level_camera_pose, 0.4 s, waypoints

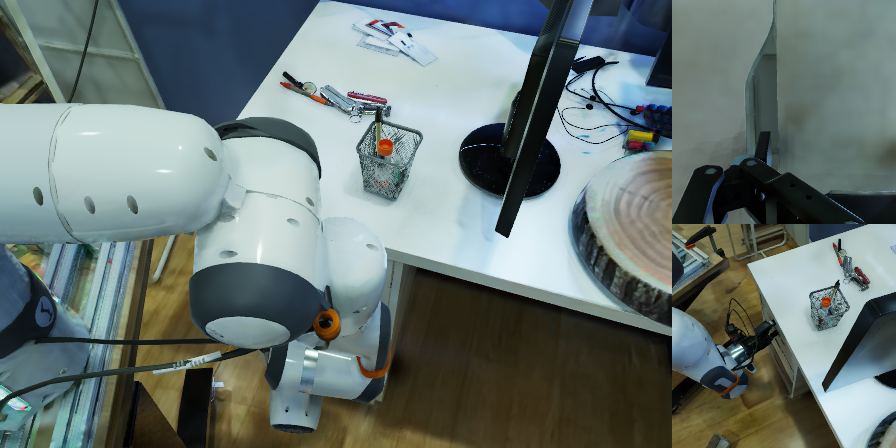R -47 864 624, 6 2 100, 1 -100 2, 88. Camera 748, 0 78 63, 100 0 0
R488716406506502600501400502088

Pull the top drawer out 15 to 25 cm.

R489716406507500600500400500088
